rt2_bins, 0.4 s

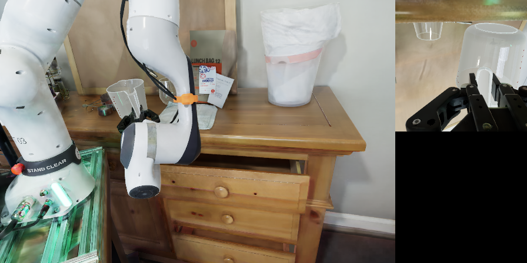R 238 168 81, 10 96 25, -98 13 -12, 22. Camera 220 -605 356, 24 86 -46, 94 -32 -11

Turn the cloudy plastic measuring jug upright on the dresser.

0 128 128 128 127 128 129 255
